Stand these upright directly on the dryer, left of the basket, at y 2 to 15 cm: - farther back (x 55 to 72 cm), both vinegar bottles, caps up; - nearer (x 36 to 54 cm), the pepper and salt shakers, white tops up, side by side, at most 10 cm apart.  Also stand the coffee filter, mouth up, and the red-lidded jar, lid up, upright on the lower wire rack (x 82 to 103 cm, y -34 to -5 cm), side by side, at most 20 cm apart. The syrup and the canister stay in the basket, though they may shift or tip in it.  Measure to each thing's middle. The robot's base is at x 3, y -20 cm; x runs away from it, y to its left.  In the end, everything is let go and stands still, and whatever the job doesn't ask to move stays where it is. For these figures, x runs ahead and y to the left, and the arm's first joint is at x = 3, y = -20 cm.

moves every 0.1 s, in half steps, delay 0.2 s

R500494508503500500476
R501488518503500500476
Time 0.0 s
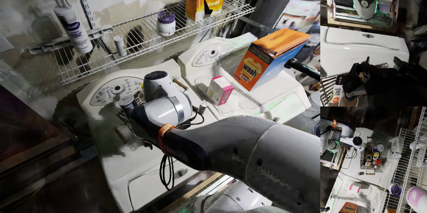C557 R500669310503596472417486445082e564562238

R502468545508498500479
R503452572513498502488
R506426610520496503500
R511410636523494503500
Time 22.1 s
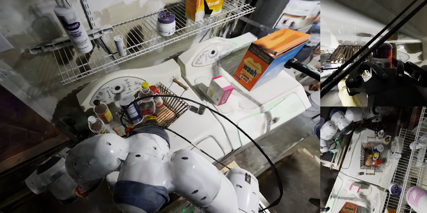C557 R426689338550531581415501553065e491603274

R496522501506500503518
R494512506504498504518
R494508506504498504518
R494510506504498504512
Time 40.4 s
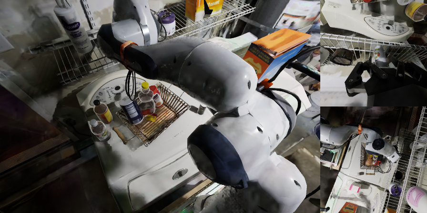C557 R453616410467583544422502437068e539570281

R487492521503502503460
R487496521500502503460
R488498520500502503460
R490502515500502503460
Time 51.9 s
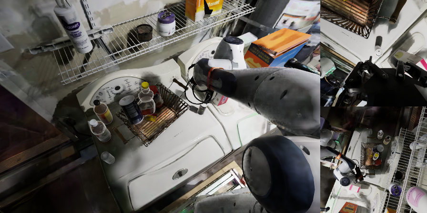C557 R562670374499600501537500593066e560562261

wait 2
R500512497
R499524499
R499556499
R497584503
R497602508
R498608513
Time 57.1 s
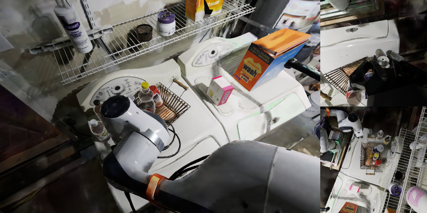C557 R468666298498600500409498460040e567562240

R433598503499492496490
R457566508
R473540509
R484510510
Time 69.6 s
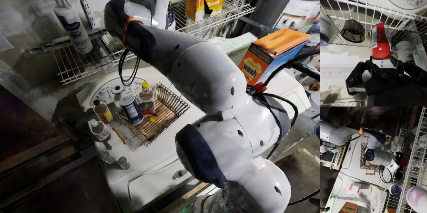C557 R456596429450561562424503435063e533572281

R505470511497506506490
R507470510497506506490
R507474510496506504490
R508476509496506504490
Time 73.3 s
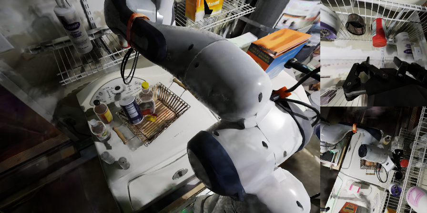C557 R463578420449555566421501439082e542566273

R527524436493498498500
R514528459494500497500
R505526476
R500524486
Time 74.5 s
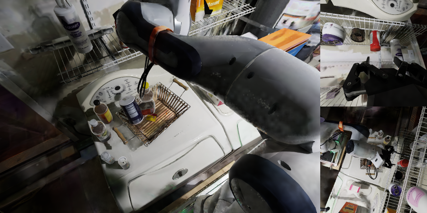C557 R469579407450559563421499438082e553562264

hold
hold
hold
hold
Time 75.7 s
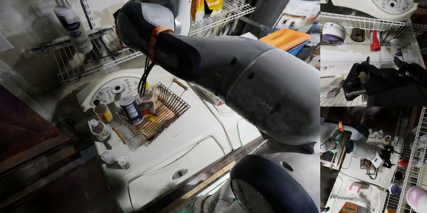C557 R469579407450558564421499438082e553562263

done
